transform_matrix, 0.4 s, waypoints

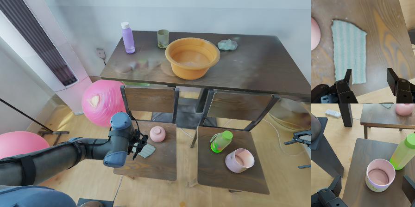R 280 -510 324, -7 64 -76, 100 8 -2, 87. L 336 169 147, 0 -1 -100, -92 39 0, 54. Camera 88 -4 914, 59 8 -81, 7 -100 -4
right matrix: -0.048 0.996 -0.071 0.280 0.764 0.082 0.640 -0.510 0.644 -0.023 -0.765 0.324; gripper: 0.087
left matrix: -0.392 -0.920 0.000 0.336 -0.920 0.392 -0.006 0.169 0.005 -0.002 -1.000 0.147; gripper: 0.054

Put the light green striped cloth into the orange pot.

right matrix: -0.048 0.996 -0.071 0.279 0.764 0.083 0.640 -0.511 0.644 -0.023 -0.765 0.324; gripper: 0.088
left matrix: -0.411 -0.912 0.003 0.337 -0.912 0.411 0.006 0.180 -0.006 0.000 -1.000 0.132; gripper: 0.051
